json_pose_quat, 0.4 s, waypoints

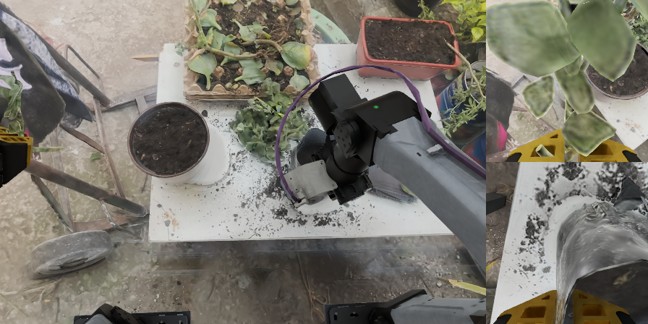R 243 -139 102, -3 -1 -100, 94 35 -3, 6. L 271 326 269, 64 -41 -65, -53 -85 1, 4. Camera 62 43 719, 35 -4 -94, -4 -100 2
{"right": {"position": [0.243, -0.139, 0.102], "rotation": [0.008, -0.569, -0.822, 0.012], "gripper": 0.006}, "left": {"position": [0.271, 0.326, 0.269], "rotation": [0.121, 0.874, -0.247, 0.400], "gripper": 0.004}}

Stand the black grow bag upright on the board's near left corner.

{"right": {"position": [0.226, -0.091, 0.161], "rotation": [0.002, -0.539, -0.842, 0.008], "gripper": 0.000}, "left": {"position": [0.271, 0.326, 0.270], "gripper": 0.003}}
